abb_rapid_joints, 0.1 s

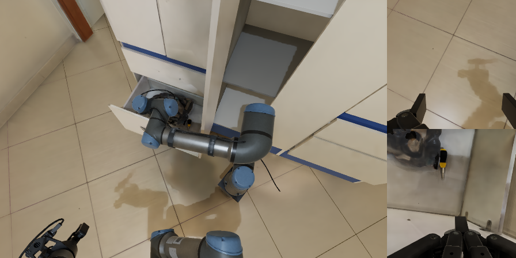R joints -63 -97 -89 -104 77 85, 480 -273 317, -22 -36 -91, -79 -48 38, 1. L joints -45 -53 -111 -84 71 40, 372 371 475, 49 2 -87, 2 -100 -1, 88. Camera 81 4 1301, 27 -30 -91, -74 -67 0
T_ROB_R: MoveAbsJ [-62.9,-97.4,-89.4,-104.5,77.2,85.2], vmax, fine, tool0;
T_ROB_R: g_MoveTo 0.8;
T_ROB_L: MoveAbsJ [-44.7,-53.0,-110.9,-83.6,70.7,39.7], vmax, fine, tool0;
T_ROB_L: g_MoveTo 87.6;

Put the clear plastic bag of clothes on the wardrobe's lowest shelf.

T_ROB_R: MoveAbsJ [-63.2,-97.5,-89.5,-104.3,77.0,84.9], vmax, fine, tool0;
T_ROB_R: g_MoveTo 0.5;
